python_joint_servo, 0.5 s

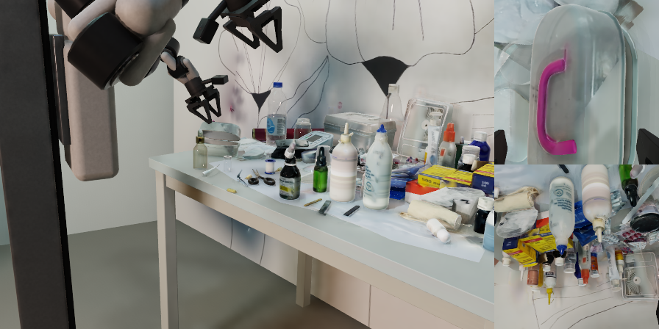R joints 51 82 115 -136 24 -66 -92, 281 -253 369, 57 1 -82, 2 100 3, 89. L joints -13 93 -25 -120 43 24 -26, 430 341 121, 42 -29 -86, -73 -66 -14, 71. Camera -205 -1116 401, 45 85 -27, 89 -46 1
right.servo_j([0.882, 1.423, 2.007, -2.370, 0.427, -1.155, -1.605])
right.gripper.move(0.089)
left.servo_j([-0.221, 1.620, -0.436, -2.095, 0.757, 0.419, -0.448])
left.gripper.move(0.071)

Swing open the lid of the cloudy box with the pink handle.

left.servo_j([-0.150, 1.719, -0.551, -2.299, 0.605, 0.367, 0.052])
left.gripper.move(0.066)
